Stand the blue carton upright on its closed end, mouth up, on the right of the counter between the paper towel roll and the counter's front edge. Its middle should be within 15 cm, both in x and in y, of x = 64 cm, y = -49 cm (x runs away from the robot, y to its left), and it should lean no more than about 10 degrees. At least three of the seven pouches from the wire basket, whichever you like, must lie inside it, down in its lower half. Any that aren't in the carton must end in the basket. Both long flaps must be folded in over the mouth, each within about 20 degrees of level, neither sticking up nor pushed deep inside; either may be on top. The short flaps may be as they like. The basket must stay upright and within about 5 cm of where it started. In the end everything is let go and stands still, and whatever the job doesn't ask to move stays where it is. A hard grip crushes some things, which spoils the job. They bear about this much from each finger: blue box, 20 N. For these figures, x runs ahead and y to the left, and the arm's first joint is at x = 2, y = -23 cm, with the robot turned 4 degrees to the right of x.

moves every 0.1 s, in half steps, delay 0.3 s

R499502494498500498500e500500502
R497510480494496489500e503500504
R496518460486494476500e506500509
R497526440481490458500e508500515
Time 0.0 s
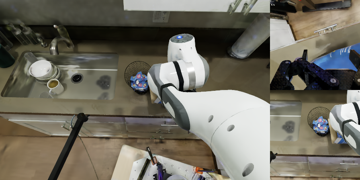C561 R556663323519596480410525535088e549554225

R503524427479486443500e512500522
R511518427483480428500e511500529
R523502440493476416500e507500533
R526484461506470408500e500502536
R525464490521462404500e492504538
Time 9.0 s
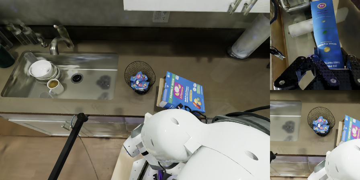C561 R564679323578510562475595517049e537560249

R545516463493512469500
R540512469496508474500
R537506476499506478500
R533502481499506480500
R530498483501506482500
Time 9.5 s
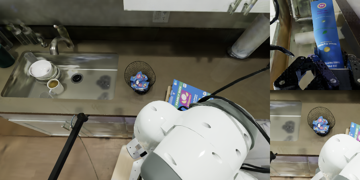C561 R573684314585501553492599511049e530566259

R528496483501504484500
R526496484504504485500
R526496484504504485500
R526494484504504485500
R522492486504504487500
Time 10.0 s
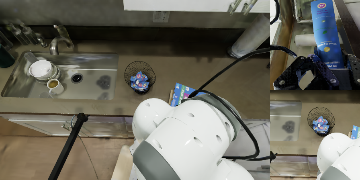C561 R577686311585498552498600508049e527569263

R519490491504502487500
R515488494504502489500
R514486496504502489500
R512486496505502491500
R512486496507502491500
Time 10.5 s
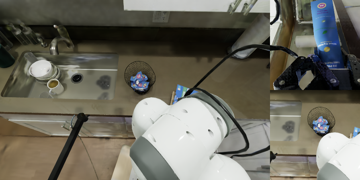C561 R579687310585497552500600507049e526570265

R508490497505502493500
R504494497503502493500
hold
R494500503
R492500503
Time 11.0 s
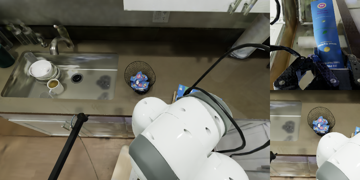C561 R581686309586493551503600508049e525571265

R494500503
hold
hold
hold
hold
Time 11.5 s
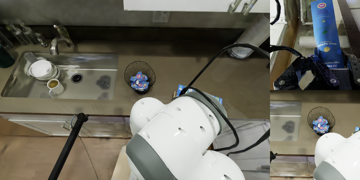C561 R580686309586491551505599509049e524573266

hold
R500510502
R501520506
R501518506
R501524508498498502500
R501526508
R501528508
R502530510
R502532512
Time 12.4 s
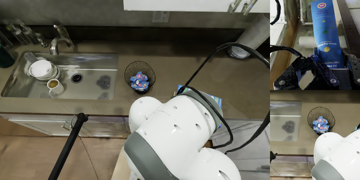C561 R580687309586491550505599509049e523574268

R502532514
R502530512
R502524512499496504500
R502520510499494504500
R502516510499494504500
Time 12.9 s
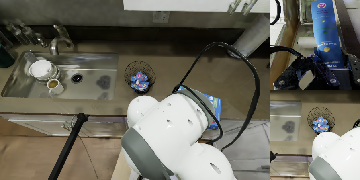C561 R580690310586490550506599509049e521577270

R501514508499496504500
R499512508499496504540
R501512506499496504540
R503510504497498505537
R504510499496500503527
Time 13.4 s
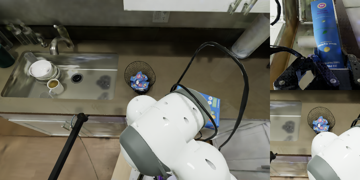C561 R580691311585490551506599509051e520578272

R504506497498502502518
R504504497498502500508
R504502497
hold
hold
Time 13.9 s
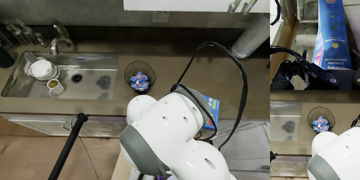C561 R580693312585492552504600509088e520579272

hold
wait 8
R480504489
R464508479
R444508464
R427502451502502500500
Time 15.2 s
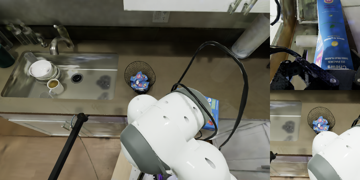C561 R580693311585492552504600508088e520579272

R437496461
R433474470505506505490
R432452478506510511490
R430420493506518525492
R428392505506524536500
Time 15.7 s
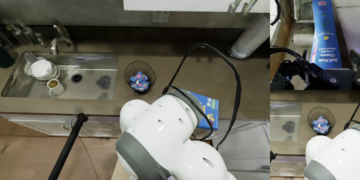C561 R571696305585496553501600506087e518578269

R432384519503526546500
R439386526502528552500
R451404536503528556500
R459420545503530556500
R465444558503530556500
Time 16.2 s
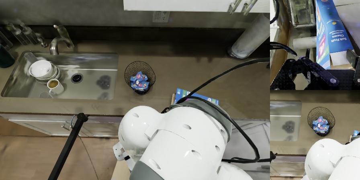C561 R558685307589508544486599510078e526566256

R468460568503530556500
R480478550500524540500
R478484554500524540500
R473488557501526542500
R475494545499520535500
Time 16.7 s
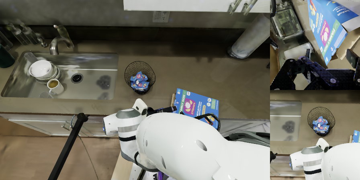C561 R550672318588536532457589517078e543556239

R472488555500522538500
R469486562501524542500
R473488547499520535500
R471484557500522536500
R465486562499524543500
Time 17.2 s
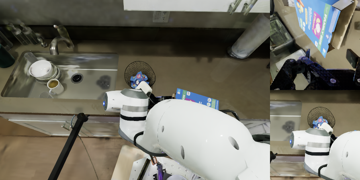C561 R547669329581554523441577524078e546555239

R455488574500528549500
R451490585502530550500
R460498565500522536500
R453506564501524534500
R444514566502526536500
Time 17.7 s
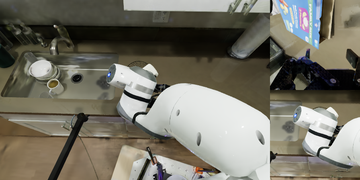C561 R542665342565575513426557536078e548555241

R450514554501522530500
R445514561501526532500
R438518567501528534500
R442518558501524530500
R437520563501526530500
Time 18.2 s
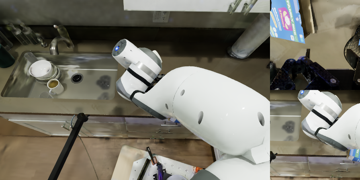C561 R535664352550586509422541547078e547557247

R429526566501530532500
R434524559502528528500
R431526564503530530500
R431526562502532528500
R430526558502532528500
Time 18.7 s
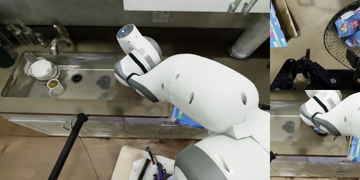C561 R527666361536593505423526558078e545560254

R446520543501524520500
R451520538499522518500
R452518532499520516500
R454516530499520516500
R456516527500518514500
